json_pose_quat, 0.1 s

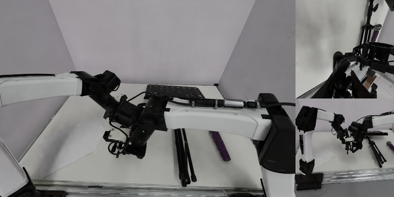R 146 65 123, 4 32 -95, -99 10 -1, 0. L 275 94 146, -3 -57 -82, 1 -82 57, 36. Camera -88 6 591, 75 0 -66, 2 -100 2
{"right": {"position": [0.146, 0.065, 0.123], "rotation": [0.124, -0.661, 0.733, 0.106], "gripper": 0.000}, "left": {"position": [0.275, 0.094, 0.146], "rotation": [0.299, 0.954, -0.001, -0.015], "gripper": 0.036}}

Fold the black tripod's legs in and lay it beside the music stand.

{"right": {"position": [0.143, 0.070, 0.124], "rotation": [0.129, -0.663, 0.728, 0.117]}, "left": {"position": [0.277, 0.091, 0.150], "rotation": [0.307, 0.952, 0.002, -0.008], "gripper": 0.000}}
